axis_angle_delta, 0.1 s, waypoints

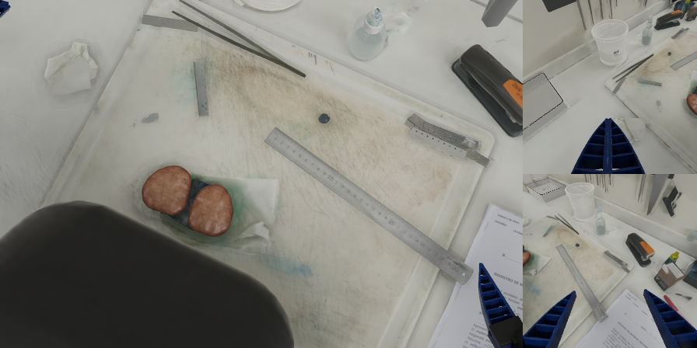R 307 -308 180, 59 59 -55, 70 -72 -2, 87. L 314 349 190, 65 -50 -57, -64 -77 -5, 0. Camera 118 -81 1069, 17 8 -98, 43 -90 0

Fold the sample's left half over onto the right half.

right position: -2.0 8.6 -3.5; rotation: 0.17 -0.08 0.98 16.1; gripper: 8.6
left position: -3.2 -5.0 -4.0; rotation: 0.12 0.19 -0.97 13.0
